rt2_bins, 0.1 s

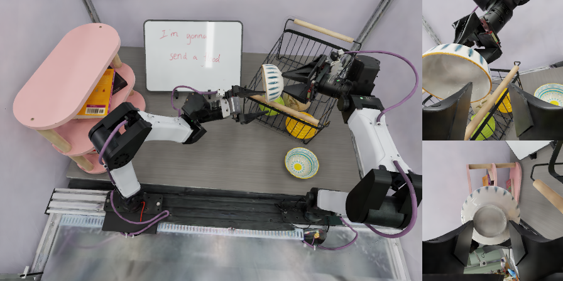R 320 -171 324, 55 81 -20, -5 -20 -98, 54. L 259 -103 293, 9 -95 31, -88 -22 -42, 51. Camera -187 28 887, 46 2 -89, 6 -100 0

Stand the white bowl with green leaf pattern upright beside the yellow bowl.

0 128 128 128 128 128 128 216 129 126 129 128 127 129 102
